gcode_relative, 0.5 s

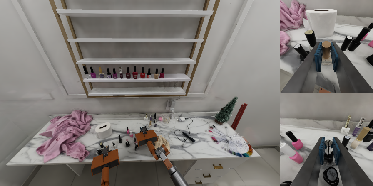R 568 -27 84, 90 26 -35, 27 -96 -1, 15. L 404 244 81, 85 30 -43, 33 -94 0, 15. Base. Camera 56 0 811, 84 -1 -55, -1 -100 0

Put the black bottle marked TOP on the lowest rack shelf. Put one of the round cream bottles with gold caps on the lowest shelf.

T1 G91 G1 X11.2 Y-12.3 Z86.2 A-0.2 B0.3 C-0.4 S0.0
T2 G91 G1 X33.7 Y2.9 Z87.8 A0.2 B0.6 C-2.5 S0.0
